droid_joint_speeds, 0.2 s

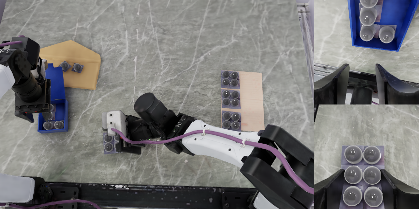R joints 56 103 50 14 -36 -25, 166 98 70, -13 85 -51, 99 15 0, 50. L joints 1 91 63 -65 -8 -9, 224 328 93, -4 13 -99, 16 -98 -14, 36. Camera 15 -10 833, 33 0 -94, 3 -100 1

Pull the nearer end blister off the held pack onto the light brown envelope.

[0.08, -0.09, 0.07, 0.00, 0.68, 0.48, 0.48, -0.15, 0.29, 0.35, -0.11, 0.10, -0.84, 0.57]
